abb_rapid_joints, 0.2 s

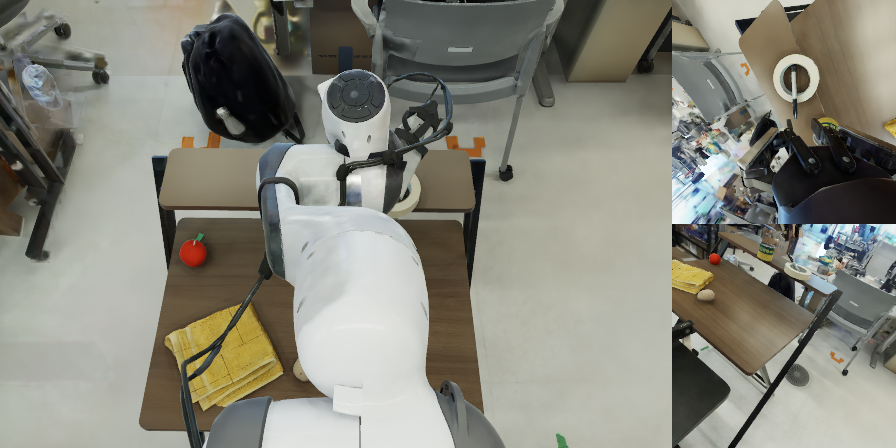R joints -1 46 2 -78 -5 149 -64, 841 -1 254, 41 -2 -91, -83 39 -39, 40. Camera 245 2 1034, 51 3 -86, 5 -100 -1
MoveAbsJ [-1.3,46.1,1.8,-77.8,-4.7,149.0,-63.9], vmax, fine, tool0;
g_MoveTo 39.8;

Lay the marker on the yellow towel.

MoveAbsJ [-2.5,48.1,3.2,-75.7,-4.3,149.8,-65.6], vmax, fine, tool0;
g_MoveTo 39.3;
